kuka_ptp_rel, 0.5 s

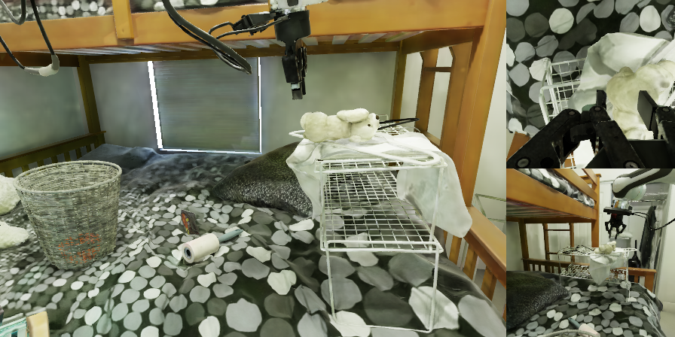R joints 14 12 -9 -83 3 107 57, 678 75 507, 17 4 -98, 79 59 16, 37. Camera 193 -470 560, 52 80 -30, 83 -55 -4

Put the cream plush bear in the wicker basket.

PTP_REL {A1 -2.66, A2 6.58, A3 -0.76, A4 11.02, A5 0.54, A6 -4.39, A7 2.06}
